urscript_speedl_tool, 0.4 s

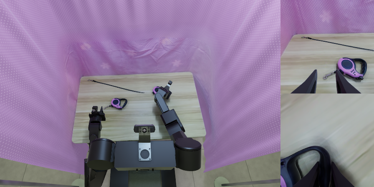R 213 1269 720, 32 84 44, 81 0 -58, 18. L -292 1104 509, -1 31 95, 100 0 1, 29. Camera 1289, -1 87 49, 100 1 0

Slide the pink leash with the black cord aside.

speedl(in_tool([0.120, 0.056, 0.091, 0.52, -0.02, -0.75]), a=5) # right
rq_move(255) # right
speedl(in_tool([0.000, 0.000, 0.000, 0.00, 0.00, 0.00]), a=5) # left
rq_move(179) # left
